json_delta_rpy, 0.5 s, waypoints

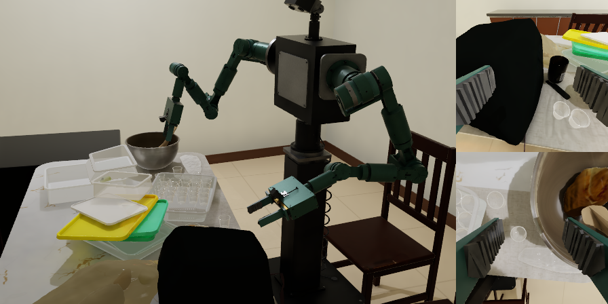R 426 -429 184, 28 1 -96, -5 -100 -3, 60. L 366 460 205, 94 -1 -34, -1 -100 0, 80. Camera 902 1676 888, -32 -88 -34, -94 34 0

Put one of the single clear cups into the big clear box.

{"right": {"position": {"x": -35.3, "y": 35.1, "z": -15.3}, "rotation": {"roll": -1.3, "pitch": -5.3, "yaw": -8.5}, "grip": 0.72}, "left": {"position": {"x": 1.0, "y": 1.0, "z": 2.4}, "rotation": {"roll": 0.0, "pitch": -0.1, "yaw": 0.1}}}
